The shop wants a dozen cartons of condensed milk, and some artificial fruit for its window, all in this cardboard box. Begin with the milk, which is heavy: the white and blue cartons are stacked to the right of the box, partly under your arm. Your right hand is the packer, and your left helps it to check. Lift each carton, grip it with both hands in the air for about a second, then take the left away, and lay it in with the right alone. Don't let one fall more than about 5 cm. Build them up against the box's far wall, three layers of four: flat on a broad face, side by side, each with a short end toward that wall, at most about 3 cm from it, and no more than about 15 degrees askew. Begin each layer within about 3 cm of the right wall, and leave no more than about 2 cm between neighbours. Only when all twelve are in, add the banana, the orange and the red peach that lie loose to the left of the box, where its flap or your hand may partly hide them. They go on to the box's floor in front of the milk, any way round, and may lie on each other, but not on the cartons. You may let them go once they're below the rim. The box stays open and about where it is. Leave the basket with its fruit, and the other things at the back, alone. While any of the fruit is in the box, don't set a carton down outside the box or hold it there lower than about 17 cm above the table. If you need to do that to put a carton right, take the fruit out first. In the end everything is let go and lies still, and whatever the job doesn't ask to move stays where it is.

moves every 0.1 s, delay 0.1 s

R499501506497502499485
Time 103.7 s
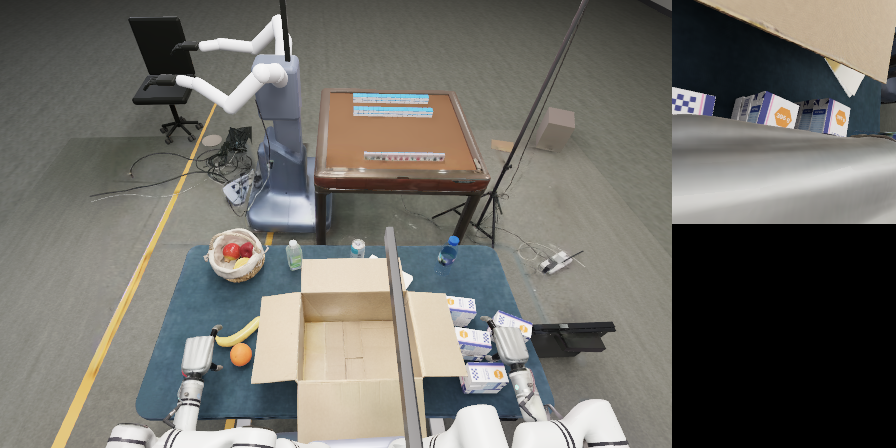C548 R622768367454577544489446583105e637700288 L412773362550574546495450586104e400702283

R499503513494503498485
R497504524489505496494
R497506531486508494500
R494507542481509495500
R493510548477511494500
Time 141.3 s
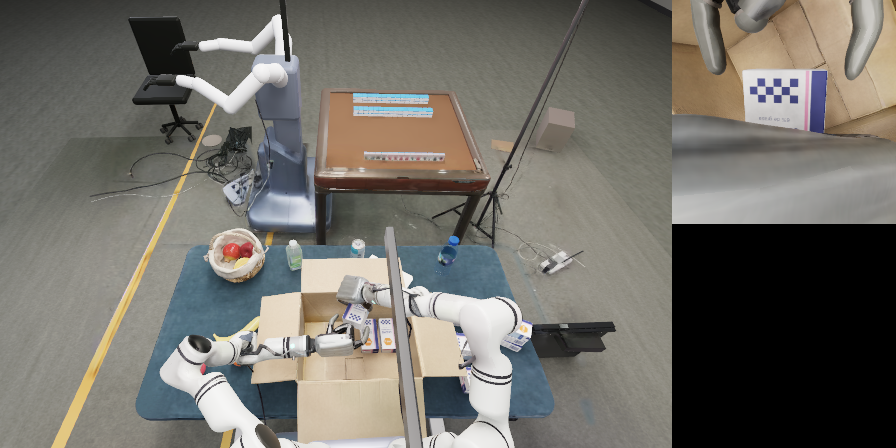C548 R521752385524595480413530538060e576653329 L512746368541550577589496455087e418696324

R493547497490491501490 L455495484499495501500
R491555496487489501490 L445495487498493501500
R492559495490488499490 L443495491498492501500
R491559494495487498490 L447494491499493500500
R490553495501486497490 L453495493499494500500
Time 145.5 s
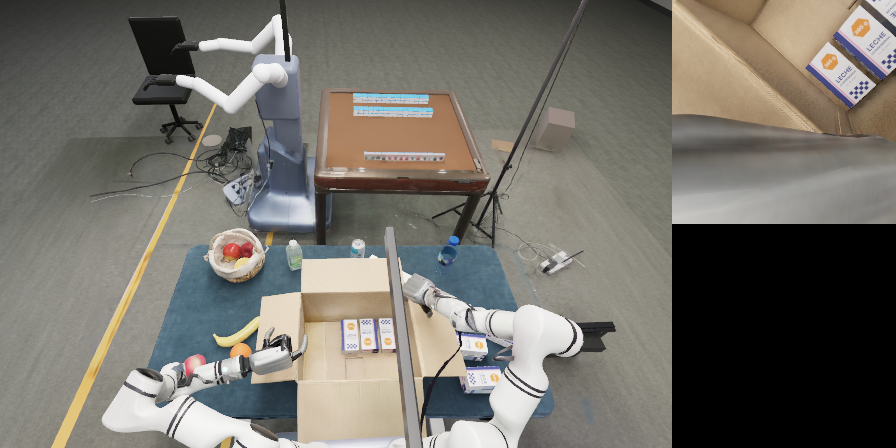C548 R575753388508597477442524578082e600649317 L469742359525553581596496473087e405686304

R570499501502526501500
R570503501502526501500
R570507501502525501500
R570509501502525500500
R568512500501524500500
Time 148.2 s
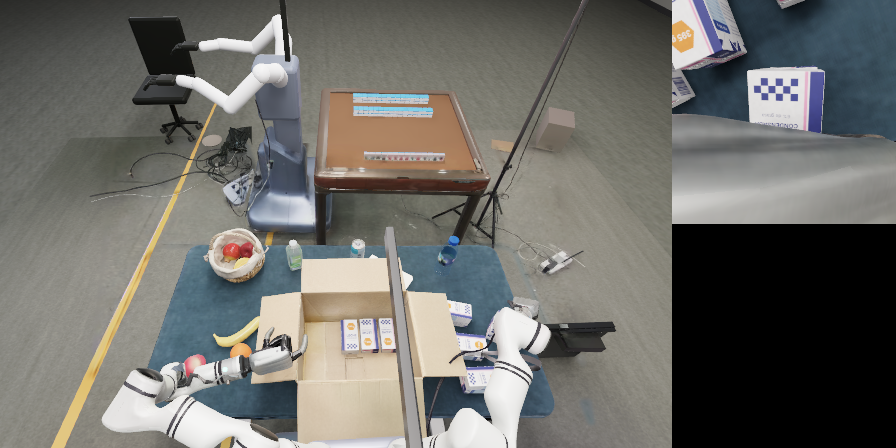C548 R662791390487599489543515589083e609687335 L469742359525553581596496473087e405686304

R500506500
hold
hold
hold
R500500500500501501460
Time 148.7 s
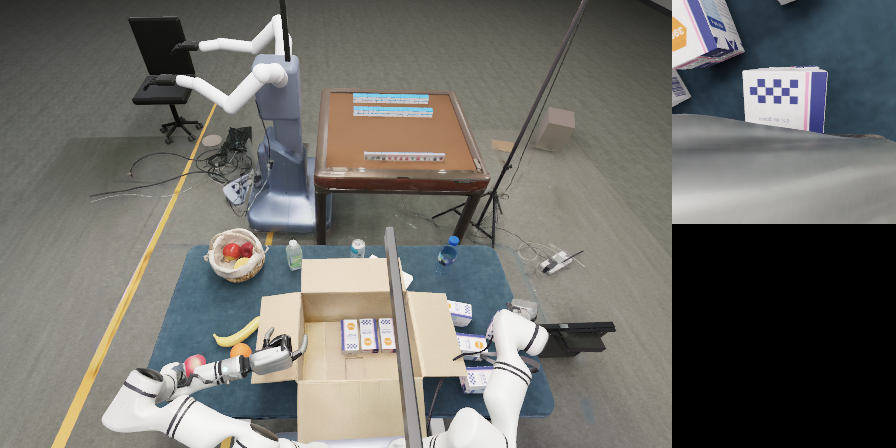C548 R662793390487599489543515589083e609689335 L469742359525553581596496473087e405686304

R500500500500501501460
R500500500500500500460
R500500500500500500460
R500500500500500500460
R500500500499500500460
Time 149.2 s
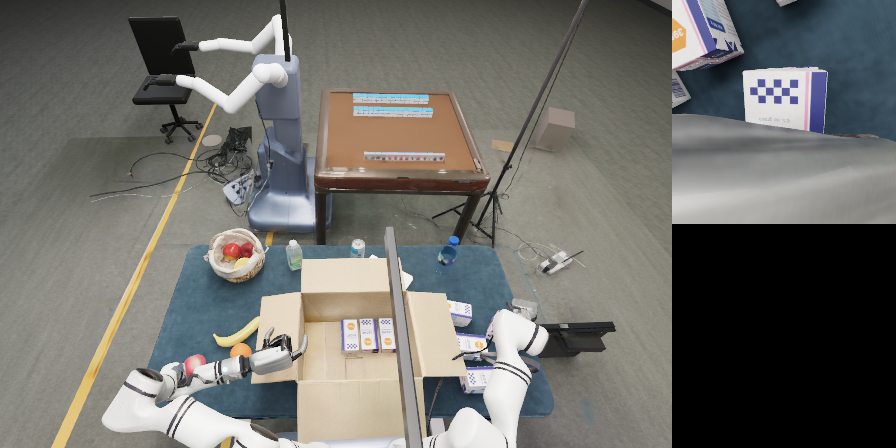C548 R662793390487599490543515589060e609688335 L469742359525553581596496473087e405686304

R500491499
R499483499
R494468502501497500490
R489457505502494499490
R474451506501490499490
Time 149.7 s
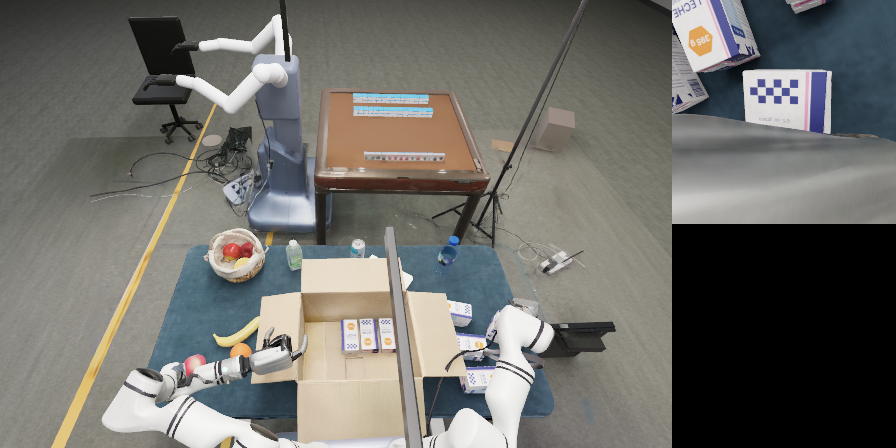C548 R658784388485598487540518590060e608678332 L469742359525553581596496473087e405686304

R461450506501486500490
R451454506501482500490
R448457505501481500490
R442462506501480500490
R440466505500479500490
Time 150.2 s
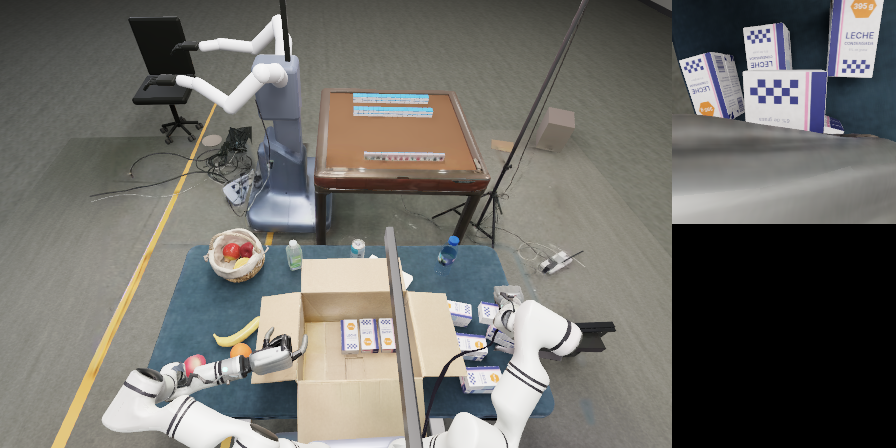C548 R633764388489598482511520597060e605658322 L469742359525553581596496473087e405686304

R438471504500479500490
R437475504500480500490
R434480503499480500490
R434483502499480500490
R434486501499481500490
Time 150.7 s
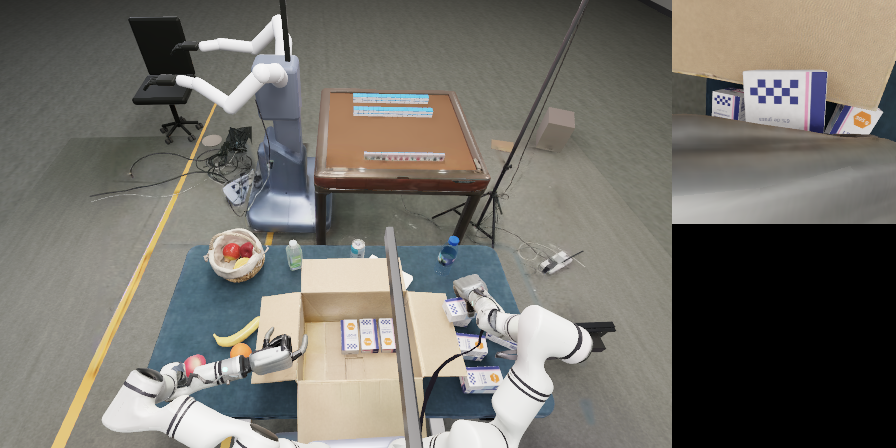C548 R601754387497597476476523594060e599647316 L469742359525553581596496473087e405686304

R434488501499481500490
R433489501500481499490
R432491500500481499490
R432492500499481499490
R432493500499481499490
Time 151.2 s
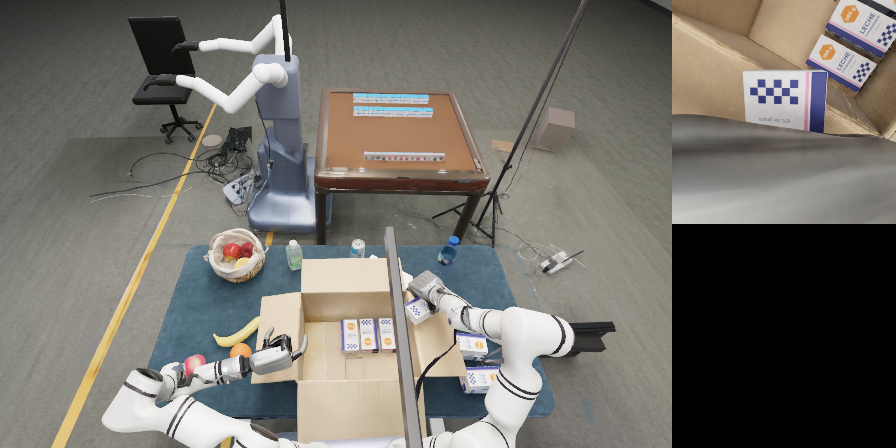C548 R567750386507596473447526580060e588644317 L469742359525553581596496473087e406686304

R431493500500481499490 L508501502500501500500
R431494498500481499490 L517503503500503500500
R433494498500482499490 L532504505501505500500
R436494498500482499490 L542504507501507499500
R444494498500484499490 L552505509501508499500
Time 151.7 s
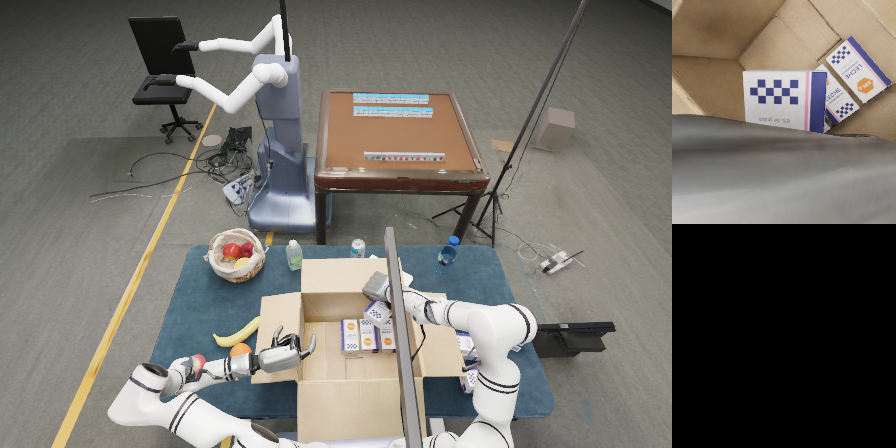C548 R534748385517596476424528559060e575644320 L480743361530552580594497467087e408688309

R452495498500487499490 L558507511502509499500
R461496499501490499490 L555507512502509499500
R466496500501491500490 L548506513501507499500
R475497500500493500490 L533505518500504500500
R482497501500495500490 L523505521
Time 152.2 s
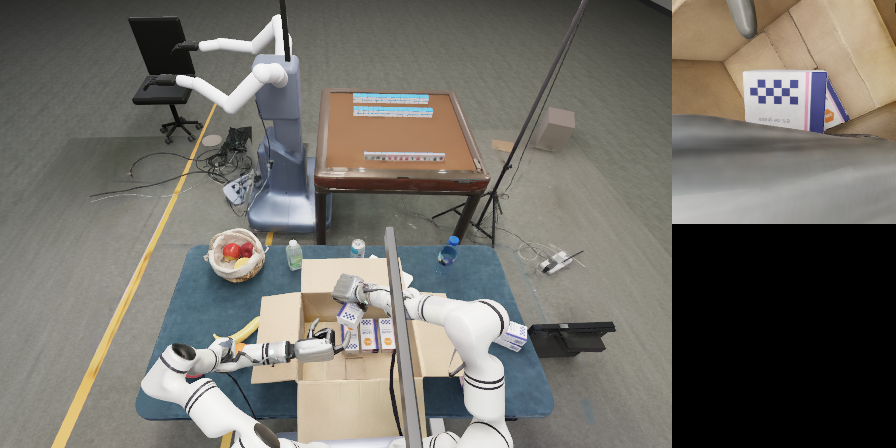C548 R516747384522595479415529544060e567646322 L504747368540551576589496455088e415695321

R492498501 L513504519
R496497501 L510502512
R498497502 L505501506
R498497502 L502500502
R498497502
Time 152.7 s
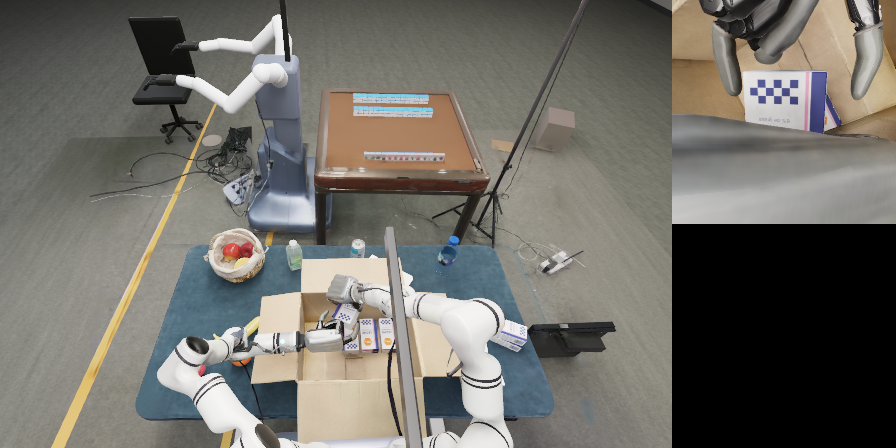C548 R514747384523595479415530543060e566647323 L507748373540551576589497455088e419698326

R498497502
R498498502
R499498501
hold
hold
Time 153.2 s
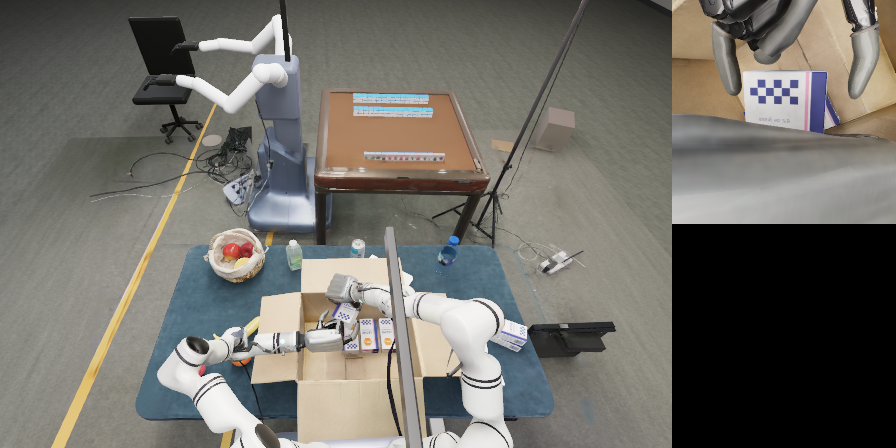C548 R514746384523595479415530543060e566647323 L507748373540551576589497455088e420698326

hold
hold
L501500500501500499460
L500500500501500499460
L500500500500500500478
L499500500500500500494
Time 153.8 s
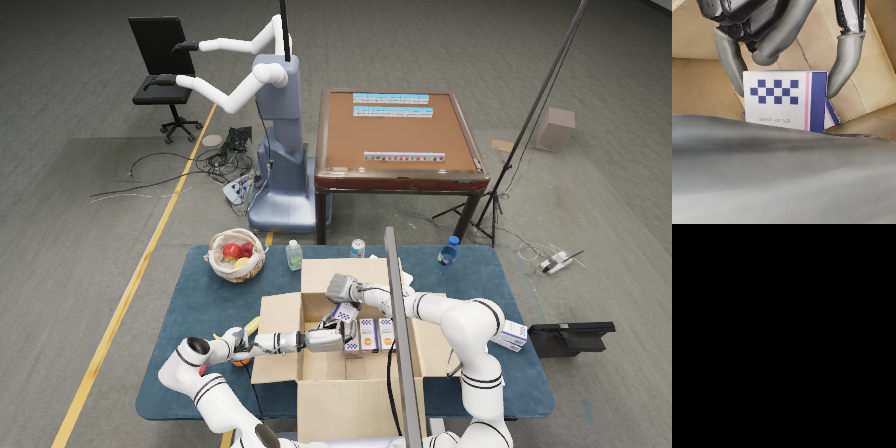C548 R514746384523595480415530543060e566647323 L508748374541550576589496455059e420699326

L500500500500500500494
L500500500500500500494
L500500500500500500504
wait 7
L500500499500500500540
L500500499500500500540
L499500498500500500521
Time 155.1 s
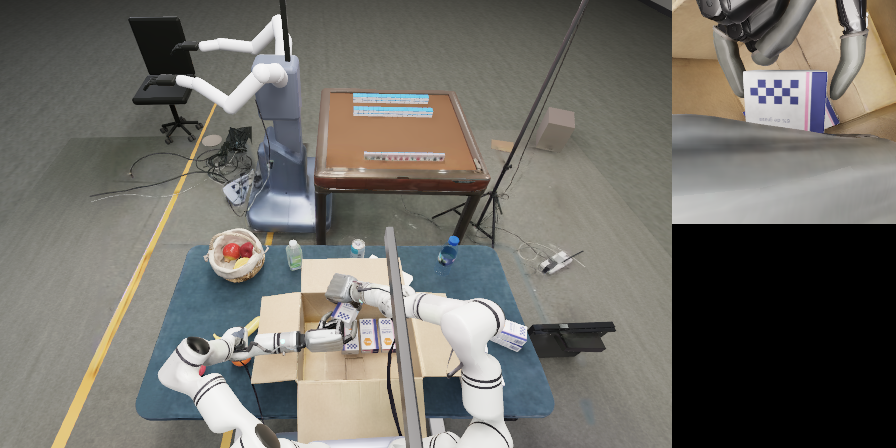C548 R514746384523595480415530543060e566647323 L508748373541550576589496455083e419698325

L498500497500500500507
R498508500500498500490 L494498490
R495515500500496499490 L491497483
R491527499500493499490 L478495479499498501500
R488535498500490499490 L466494479499496501500
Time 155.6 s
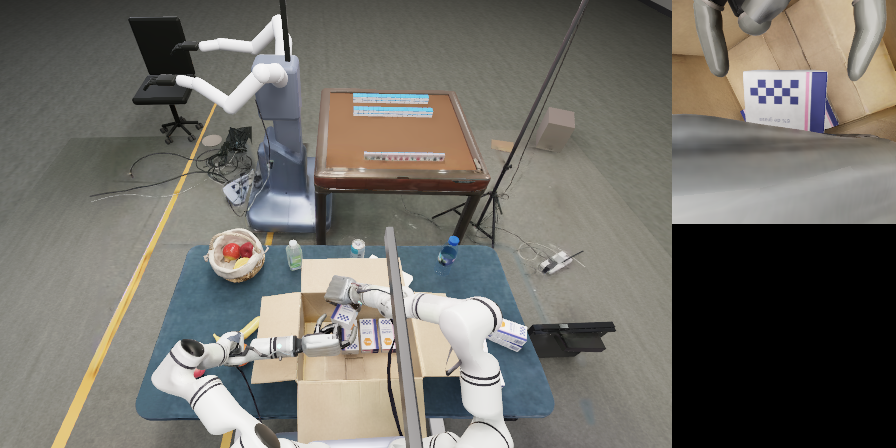C548 R512752384525595482413530538060e566652328 L503746368540550577590496456087e416695321

R486547498499488499490 L453493483499493501500
R483554498499486498490 L447493486498492500500
R482557498499485498490 L449494489498492500500
R482557498498485498490 L455495491499493501500
R484554498498486498490 L463496494499494501500
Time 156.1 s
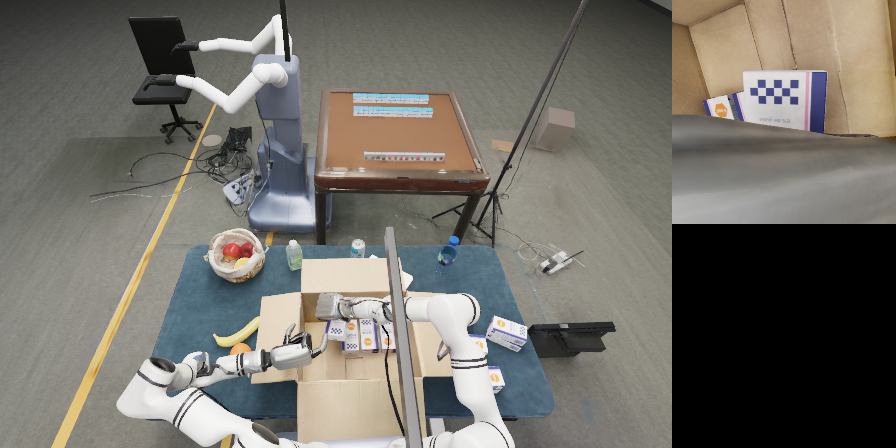C548 R504778385532594489407534516060e566674341 L479743361529552580595496468087e408688309

R485550497499488498490 L469496494499495500500
R487544497499490499490 L479497496500497500500
R488540499498492499490 L485499497500498501500
R491534500498495499490 L493500498
R492530499498496499490 L497501499
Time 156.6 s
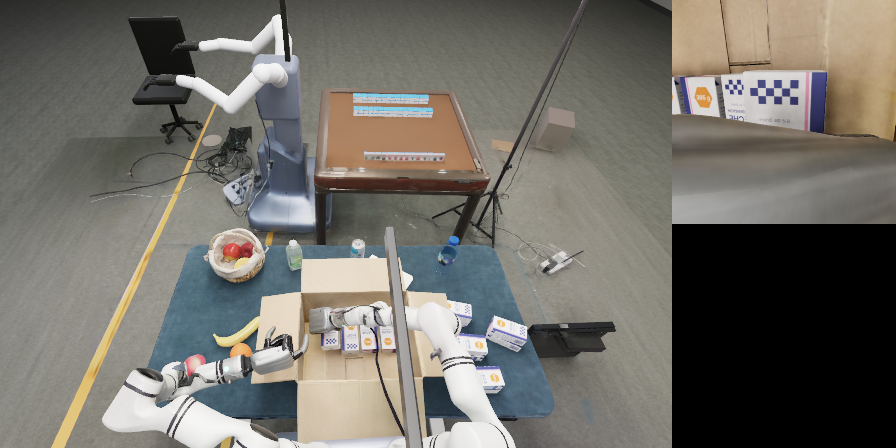C548 R499799387537593494407537500059e566699345 L470742359525553581596497473087e405686304

R495525497
R497521497
R498515497
R497510497
R497505497
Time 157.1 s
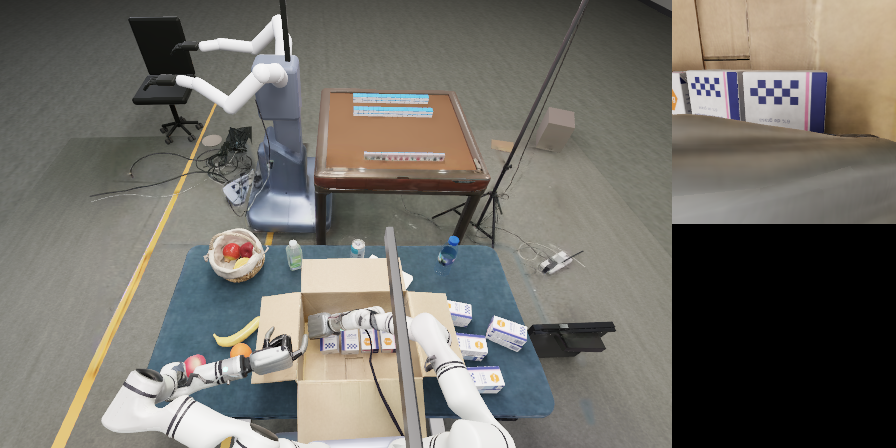C548 R498808387538592494407538498059e564710344 L469742359525553581596497473087e405686303

R498502497
R499501497
R499501497
R498501497
R498501497
R499501497
R499501497
R499501498
R499500498500500500537
R499500498500500500537
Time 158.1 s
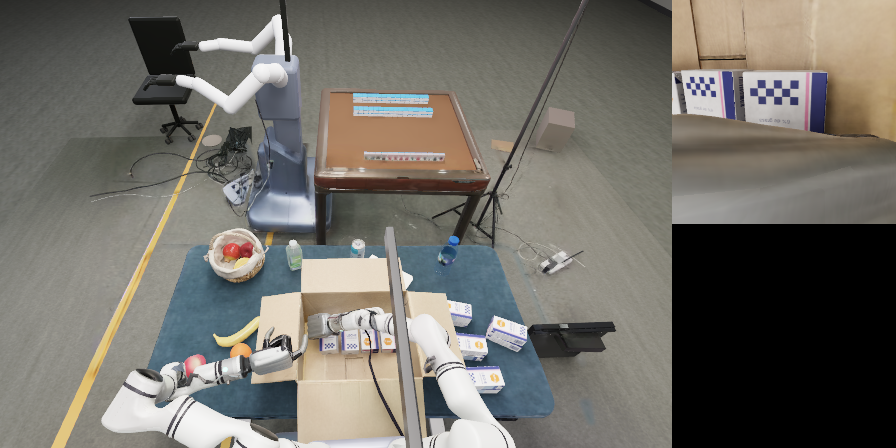C548 R497808387537593494407537498060e564710344 L469742359525553581596497473087e405686303

R500498499500500500524
R501495502500500500506
R500486502
R499478502
R504465502501503500500
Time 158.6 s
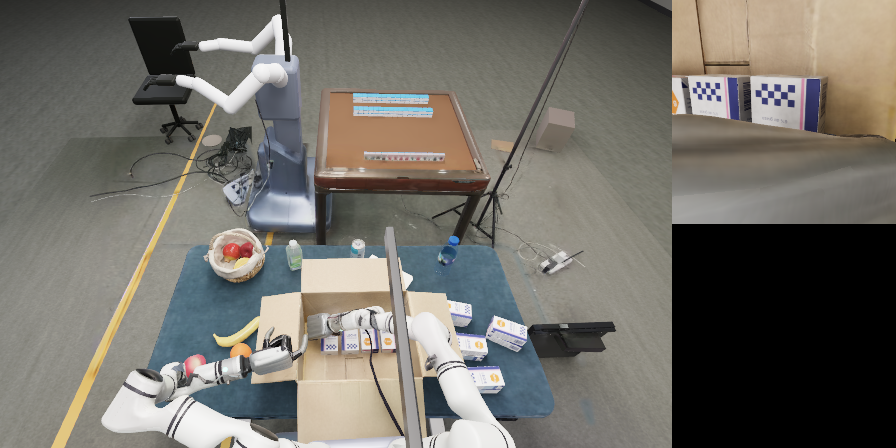C548 R497804386537593493407537497083e566704344 L469742359525553581596497473087e405686303

R511457502501506501500
R526450505502510501500
R537447504502515502500
R548450506502519503500
R552453507502521504500
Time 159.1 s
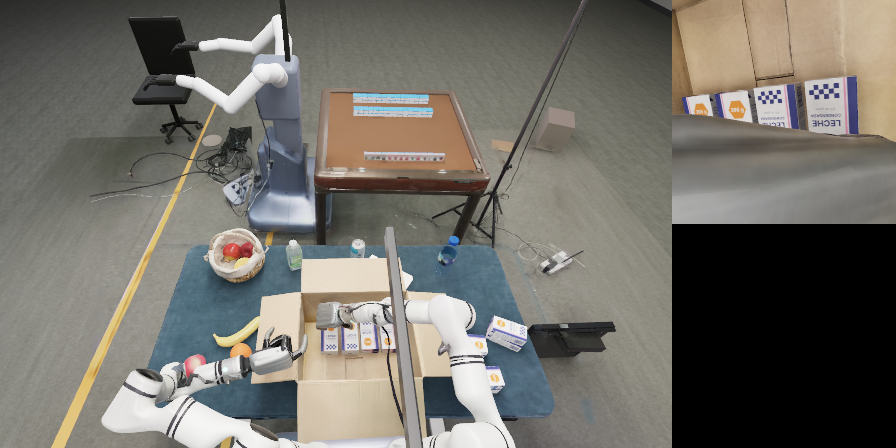C548 R510781384531594484407534517083e573678343 L469742359525553581596497473087e405686303

R557458509502523504500
R557461509502524504500
R560465511501525504500
R560467511501525504500
R562470513502526504500
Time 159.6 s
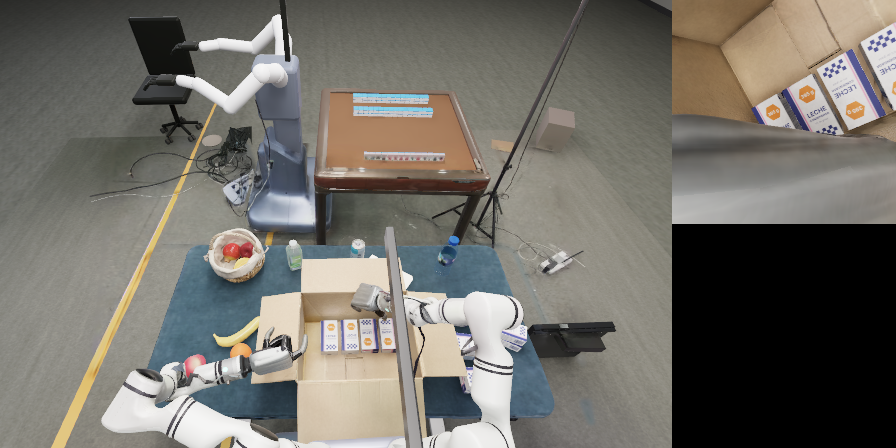C548 R540763388516595474420528554083e584657331 L469742359525553581596497473087e405686303

R563473513502526504500
R565478514502526504500
R566483514502527504500
R568494515501528504500
R567501516501528504500
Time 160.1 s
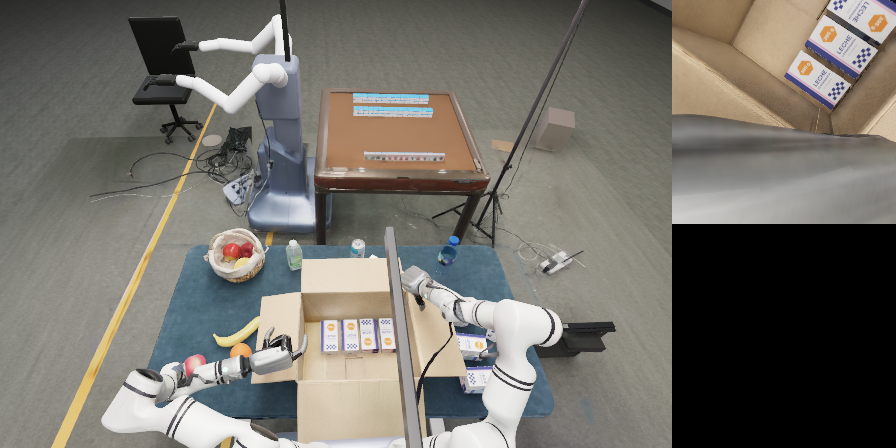C548 R571753395497596474451521585083e592650323 L469742359525553581596497473087e405686303

R566511516501527503500
R565519517501527502500
R562529515501526502500
R559535515502525502500
R550542513501523502500
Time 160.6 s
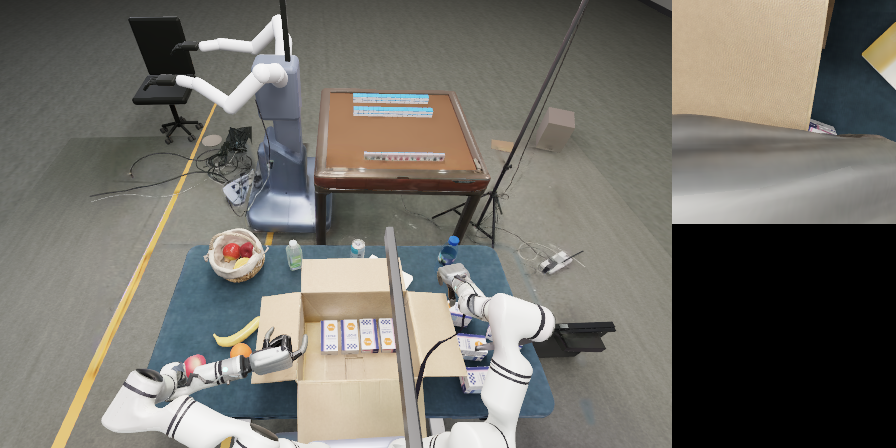C548 R602764404481596481493518598083e593659330 L469742359525553581596497473087e405686303

R543546511501521501500
R531545507501516501500
R524543505501512501500
R516536503501508500500
R512531501501505500500
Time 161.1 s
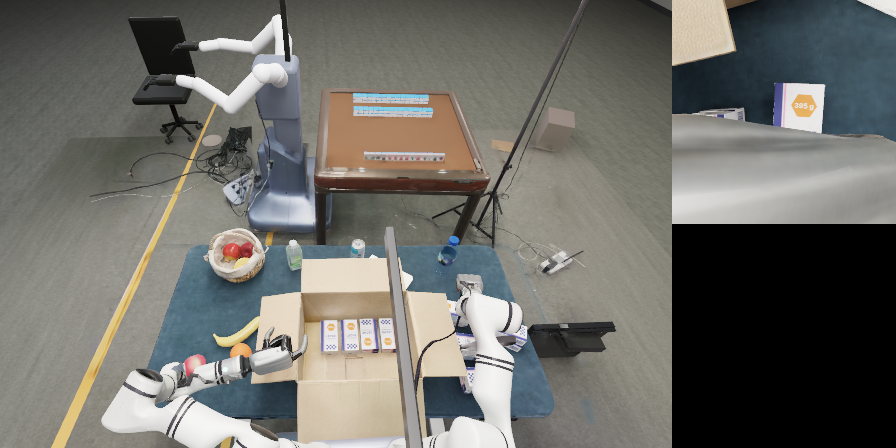C548 R616785409475596489518516597083e591677341 L469742359525553581596497473087e405686303

R507522500
R505516500
R502507501
R502501501
R502498501
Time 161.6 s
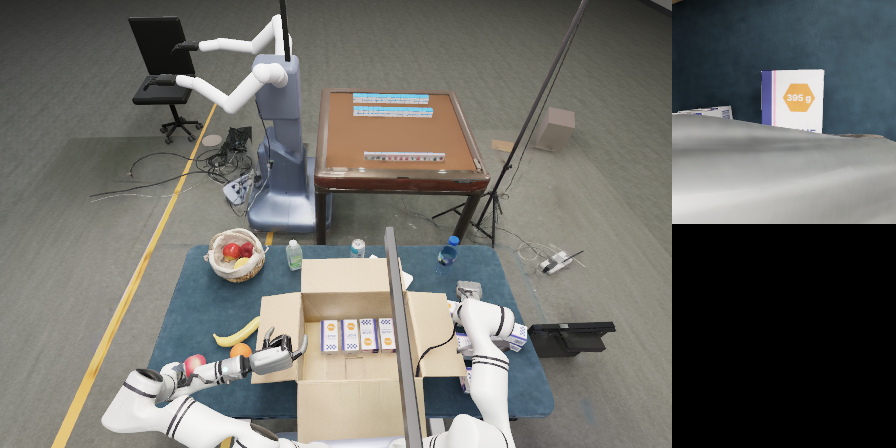C548 R618793409474596489520516597083e592685343 L469742359525553581596497473087e405686303

R502499501
R502499501
R502499500
R501499500
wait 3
R501507500
R501515500500501500500
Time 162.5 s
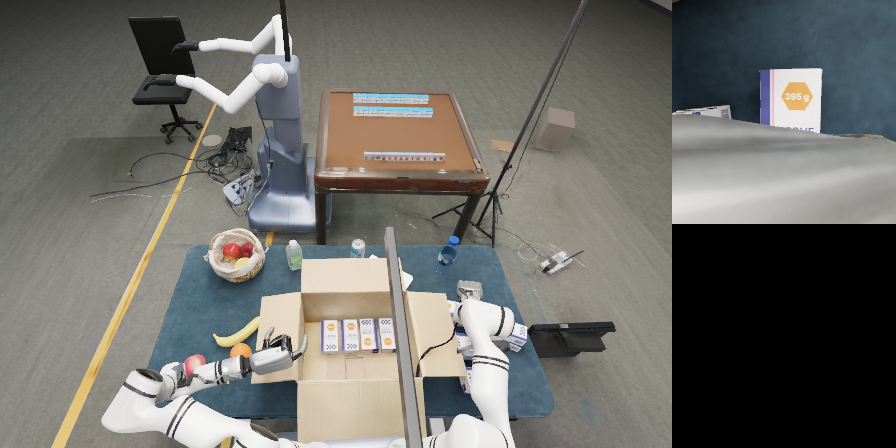C548 R619793409475596491521515597083e592687343 L469742359525553581596497473087e405686303

R499521499
R499522498
R500516499
R500512499
R499506500
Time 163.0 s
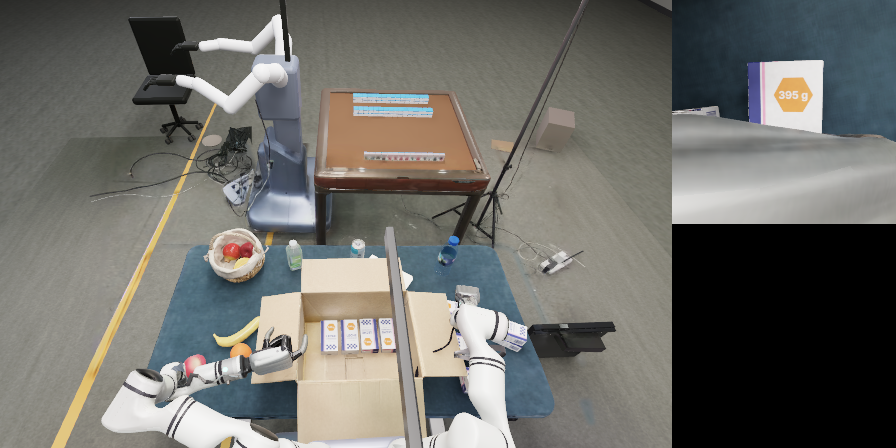C548 R618801409475596490521515597083e592693344 L469742359525553581596497473087e405686303

R499503499
hold
hold
R499501500499500500460
R499501500499500500460
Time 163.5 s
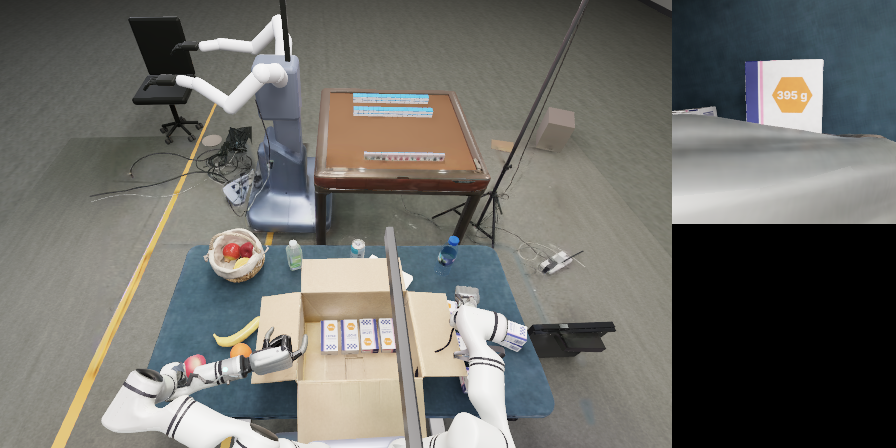C548 R618802409474596490521516596067e592694344 L469742359525553581596497473087e405686303

R500500500500500500460
R500500500500500500460
R500499501500500500460
R500500500500500500460
R500491500
